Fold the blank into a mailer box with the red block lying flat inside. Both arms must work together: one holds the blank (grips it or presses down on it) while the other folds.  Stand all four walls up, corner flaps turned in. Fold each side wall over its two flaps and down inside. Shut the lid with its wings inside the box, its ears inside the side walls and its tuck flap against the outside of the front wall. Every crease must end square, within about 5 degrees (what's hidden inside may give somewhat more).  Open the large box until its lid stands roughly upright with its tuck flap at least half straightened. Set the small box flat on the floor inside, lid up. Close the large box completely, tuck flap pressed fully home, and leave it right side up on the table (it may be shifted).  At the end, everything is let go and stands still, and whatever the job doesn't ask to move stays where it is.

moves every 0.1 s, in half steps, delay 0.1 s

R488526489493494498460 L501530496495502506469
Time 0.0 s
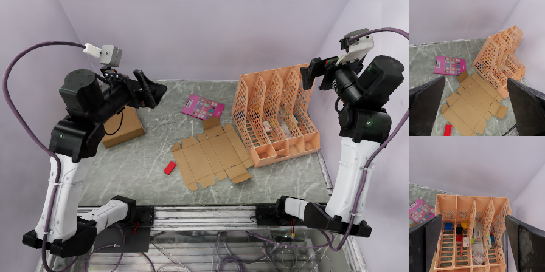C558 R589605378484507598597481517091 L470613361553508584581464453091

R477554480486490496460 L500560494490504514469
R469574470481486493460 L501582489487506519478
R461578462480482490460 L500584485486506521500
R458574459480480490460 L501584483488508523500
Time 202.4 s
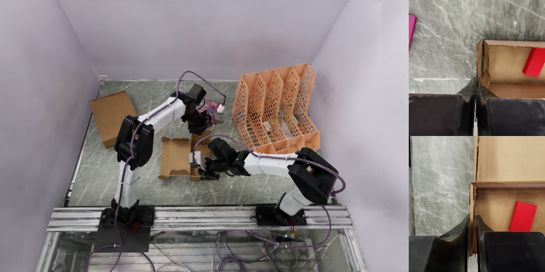C558 R505724334428569499498500600008 L507712381551586499502497400001

L498500480
L498500482
L500498485
L499500492
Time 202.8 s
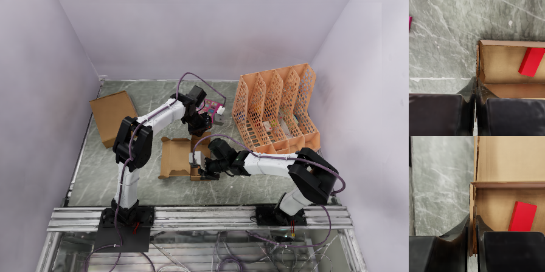C558 R505724334428569498498500600008 L507712379550586499503497400001

L499500492
L498500492
L499500492
L500500494
hold
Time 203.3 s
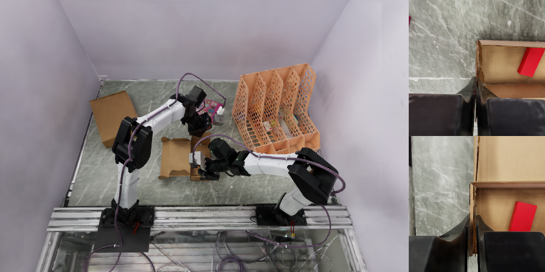C558 R505724334428569498498500600008 L507712378550586499503497400001

hold
hold
hold
L500494500499500498540
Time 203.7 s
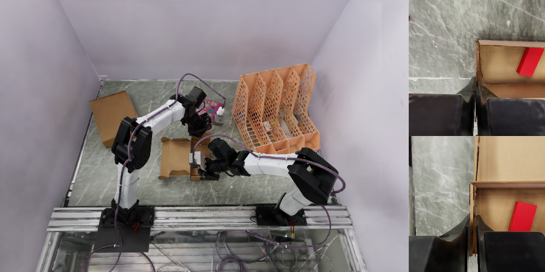C558 R505724334428569498498500600008 L507713378551586499503497400001

L501488502499500498540
L499478503499502498540
L496470499498504501517
L496460499500504500514
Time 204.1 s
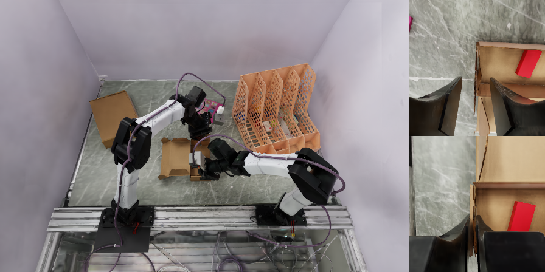C558 R504724334428569498498500600008 L507712378552586500505497400042

L497452499499504503506
L494452494497504503500
L491452492497504503500
L488466502495504506500
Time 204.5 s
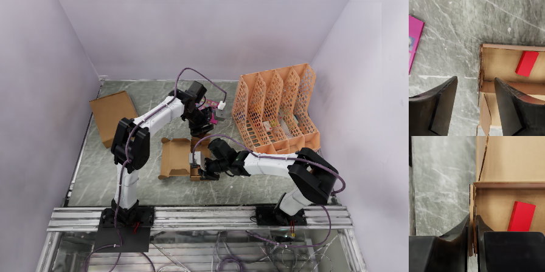C558 R504724334428569498498500600008 L508705380553585502505500400055

L487476511494504506500
L488484521494506506500
L487506525492506507500
L481534521487506511500
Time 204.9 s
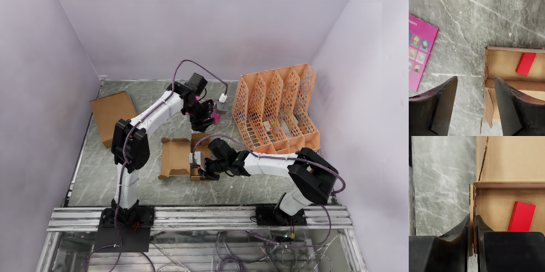C558 R504724334428569498498500600007 L510696383556583505505503400055

L476546512485506513500
L476540512487506512500
L481530514490508509500
L483526520492508509500
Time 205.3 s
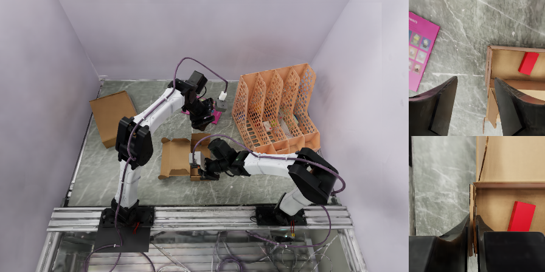C558 R504724334428569498498500600007 L509697385554584503506500400055

L481530521492506509500
L480534517490506509500
L480534510490506509500
L481532506492508509500
